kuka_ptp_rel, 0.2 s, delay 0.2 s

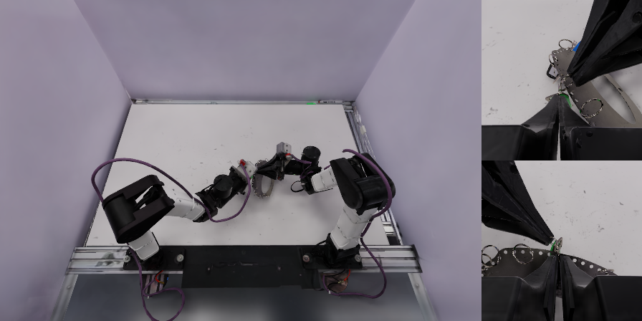R joints 14 107 32 65 -69 -8, 303 -68 99, 12 99 -6, 99 -12 -2, 2. L joints -55 99 32 56 -14 4, 289 -26 100, 75 -64 -20, -66 -74 -13, 2. Camera -110 11 854, 52 -1 -86, -1 -100 0

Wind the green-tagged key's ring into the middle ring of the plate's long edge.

R: PTP_REL {A1 -0.04, A2 0.00, A3 0.00, A4 -0.02, A5 0.05, A6 -0.02}
R: GRIP(0.0)
L: PTP_REL {A1 -0.60, A2 2.48, A3 -0.88, A4 5.82, A5 -1.47, A6 0.63}
L: GRIP(0.0)
